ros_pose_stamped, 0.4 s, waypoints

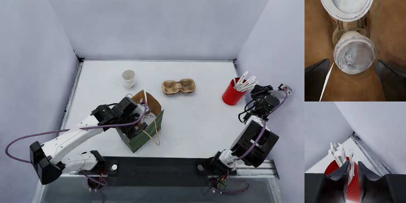R 369 -539 210, 90 -44 -4, -40 -78 -49, 16. L 149 123 166, 25 -37 -89, -77 -63 4, 89. Camera -177 19 965, 52 1 -86, 0 -100 -1
right_pose: {position: {x: 0.3686, y: -0.5393, z: 0.2102}, orientation: {x: -0.638, y: 0.334, z: -0.694, w: 0.022}}
right_gripper: {position: 0.0165}
left_pose: {position: {x: 0.1487, y: 0.1227, z: 0.1660}, orientation: {x: 0.882, y: -0.412, z: 0.198, w: 0.117}}
left_gripper: {position: 0.0889}

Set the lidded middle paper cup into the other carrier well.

right_pose: {position: {x: 0.3685, y: -0.5392, z: 0.2101}, orientation: {x: -0.638, y: 0.334, z: -0.693, w: 0.022}}
right_gripper: {position: 0.0155}
left_pose: {position: {x: 0.1437, y: 0.1221, z: 0.1512}, orientation: {x: 0.891, y: -0.396, z: 0.181, w: 0.130}}
left_gripper: {position: 0.0924}
